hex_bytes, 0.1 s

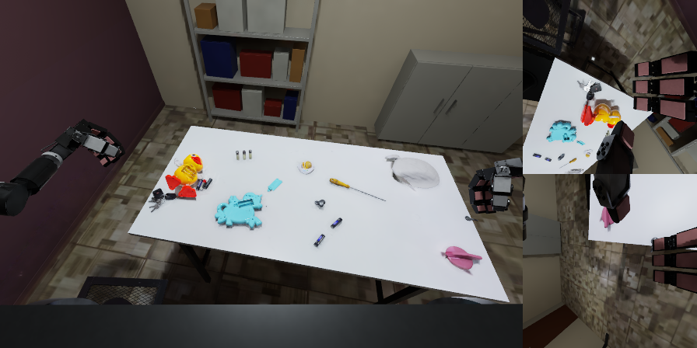R 746 618 368, -65 76 -7, 75 65 7, 88, tips -32 88 164, 5 180 202, 1 206 179, 2 225 150. L -479 538 531, 75 3 66, 46 -73 -49, 50, tips -24 -98 157, -28 -149 164, -33 -170 139, -32 -188 111. Base. Camera 738, 0 77 64, 100 0 0

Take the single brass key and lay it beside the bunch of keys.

81B8847FD8769298745CA80080080080F81981681181D81881581B814800800800800800800985800800800800800800800800800800800800800800800
